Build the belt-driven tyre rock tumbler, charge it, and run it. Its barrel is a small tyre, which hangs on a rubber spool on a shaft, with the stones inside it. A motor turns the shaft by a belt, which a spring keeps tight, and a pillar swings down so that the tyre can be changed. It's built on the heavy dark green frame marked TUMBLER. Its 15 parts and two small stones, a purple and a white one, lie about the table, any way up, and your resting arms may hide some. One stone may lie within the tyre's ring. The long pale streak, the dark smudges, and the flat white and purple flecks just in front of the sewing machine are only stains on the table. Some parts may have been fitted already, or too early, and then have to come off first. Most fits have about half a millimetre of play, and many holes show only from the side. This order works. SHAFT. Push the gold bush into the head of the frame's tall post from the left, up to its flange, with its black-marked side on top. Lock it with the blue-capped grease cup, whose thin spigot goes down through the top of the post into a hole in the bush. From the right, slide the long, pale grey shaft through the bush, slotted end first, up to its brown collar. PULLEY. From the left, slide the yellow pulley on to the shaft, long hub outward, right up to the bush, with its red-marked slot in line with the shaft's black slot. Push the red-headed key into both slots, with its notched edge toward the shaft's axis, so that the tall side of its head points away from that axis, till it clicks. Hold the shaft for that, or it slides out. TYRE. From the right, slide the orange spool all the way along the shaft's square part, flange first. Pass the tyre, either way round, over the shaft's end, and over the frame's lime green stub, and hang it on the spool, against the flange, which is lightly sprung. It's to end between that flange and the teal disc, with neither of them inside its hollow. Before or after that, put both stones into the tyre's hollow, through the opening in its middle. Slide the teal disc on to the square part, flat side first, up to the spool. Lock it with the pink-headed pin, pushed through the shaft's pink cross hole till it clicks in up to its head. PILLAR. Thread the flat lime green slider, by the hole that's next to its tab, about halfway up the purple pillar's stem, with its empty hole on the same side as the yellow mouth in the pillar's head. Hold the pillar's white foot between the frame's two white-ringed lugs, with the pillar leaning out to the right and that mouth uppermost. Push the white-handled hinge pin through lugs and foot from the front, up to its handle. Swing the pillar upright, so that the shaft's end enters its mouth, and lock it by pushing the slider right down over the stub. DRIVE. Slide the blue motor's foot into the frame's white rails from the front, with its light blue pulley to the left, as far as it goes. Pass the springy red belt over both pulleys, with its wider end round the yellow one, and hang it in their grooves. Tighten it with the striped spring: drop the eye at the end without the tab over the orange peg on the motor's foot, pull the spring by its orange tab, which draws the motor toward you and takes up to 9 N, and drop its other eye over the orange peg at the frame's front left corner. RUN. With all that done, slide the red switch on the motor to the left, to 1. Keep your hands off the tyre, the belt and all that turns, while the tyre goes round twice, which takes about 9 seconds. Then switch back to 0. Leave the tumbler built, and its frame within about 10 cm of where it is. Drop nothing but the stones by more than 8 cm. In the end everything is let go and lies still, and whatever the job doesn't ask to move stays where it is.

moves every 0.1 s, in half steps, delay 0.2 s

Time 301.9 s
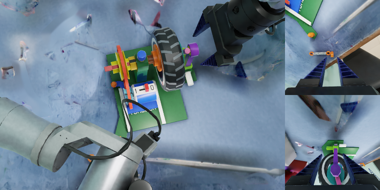C574 R541694334468595498522506403074e584609277 L493706256505600502574498433038e431632278

L499528497
L500514500502500501463
L499506497500500500463
L501500498500500500476
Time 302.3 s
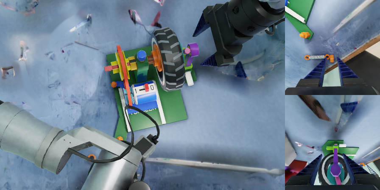C574 R541694334468595498522506403074e584609277 L493712255504600502574498433025e431634278

L499500497499500502489
L499500497499500502489
L501500498500500500489
hold
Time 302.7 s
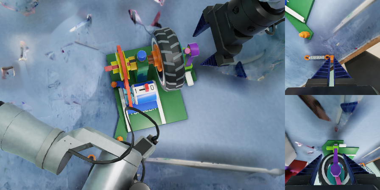C574 R541694334468595498522506403074e584609277 L493712255504600502574499433012e431634278

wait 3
L500480500
L500458500
L496444520499516502490
L490440535498530504490
L488452560498542504490
